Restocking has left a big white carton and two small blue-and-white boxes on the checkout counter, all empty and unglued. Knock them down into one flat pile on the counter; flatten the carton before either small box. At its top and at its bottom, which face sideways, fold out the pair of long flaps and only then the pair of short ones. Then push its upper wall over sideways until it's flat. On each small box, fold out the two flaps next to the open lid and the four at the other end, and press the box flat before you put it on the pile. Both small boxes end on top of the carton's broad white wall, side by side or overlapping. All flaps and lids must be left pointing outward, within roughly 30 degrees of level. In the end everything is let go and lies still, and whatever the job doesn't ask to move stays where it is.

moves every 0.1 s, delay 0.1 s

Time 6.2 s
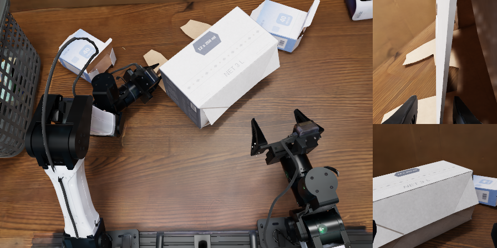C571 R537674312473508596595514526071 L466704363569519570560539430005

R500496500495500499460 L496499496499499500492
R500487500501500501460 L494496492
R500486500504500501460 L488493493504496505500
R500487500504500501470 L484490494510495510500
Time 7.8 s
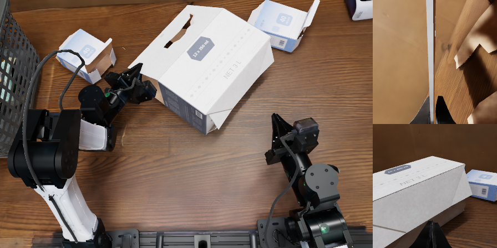C571 R537673312473509596595514526000 L453691359546510588534589471002

R500496500 L482473487516490524499
R500492501501500500500 L484473486515490524499
R486498498499503501500 L486476486513491522499
R472509496495505501500 L487478487512491520499
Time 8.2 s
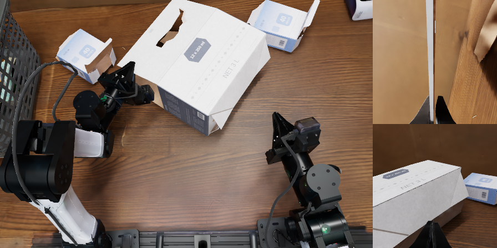C571 R535670312470508595595515528000 L449684356537506593516598487002

R468515495493510501500 L490481487510492519499
R492513501494517500500 L493486489508494514499
R499513502494522502500 L493487488507494514499
R492509501496521505500 L493489487506494514499
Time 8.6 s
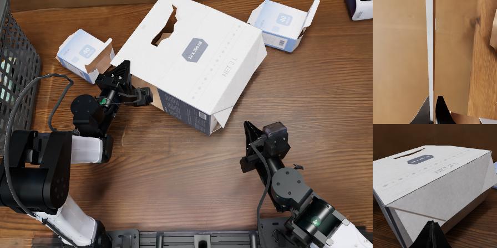C571 R519675309470516594595518527000 L448679354532503595502600497002

R480512497494518505500 L493488486506493516499
R490512498495517504500 L493491488505494514499
R492513498495517505500 L494488491506493514499
R489515498495516506500 L494486493507493515499
